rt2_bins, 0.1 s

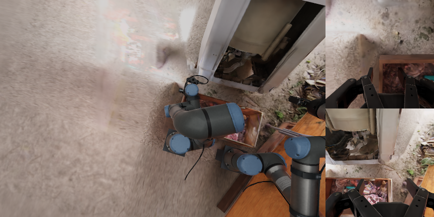R 370 -271 672, 48 -1 -87, 2 -100 2, 87. L 380 229 224, 20 0 -98, -2 -100 0, 54. Camera 10 325 1456, 16 4 -99, 28 -96 1

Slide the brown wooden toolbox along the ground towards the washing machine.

0 128 128 128 128 128 128 1 128 128 132 128 128 128 97
